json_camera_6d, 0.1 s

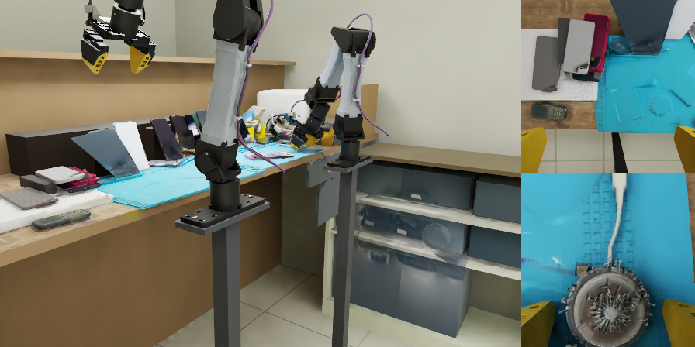R 158 -105 1613, -38 78 49, 62 -18 77, 77. L -322 -234 928, -35 81 47, 58 -21 79, 93. Camera 289, 0 -97 -24
{"right": {"position": [0.158, -0.105, 1.613], "rotation": [-0.690, -0.595, 0.411, 0.615, -0.185, 0.766], "gripper": 0.077}, "left": {"position": [-0.322, -0.234, 0.928], "rotation": [-0.736, -0.549, 0.397, 0.579, -0.206, 0.789], "gripper": 0.093}}

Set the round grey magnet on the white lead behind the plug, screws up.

{"right": {"position": [0.159, -0.130, 1.604], "rotation": [-0.699, -0.578, 0.422, 0.614, -0.182, 0.768], "gripper": 0.078}, "left": {"position": [-0.322, -0.234, 0.928], "rotation": [-0.736, -0.549, 0.397, 0.579, -0.207, 0.788], "gripper": 0.093}}
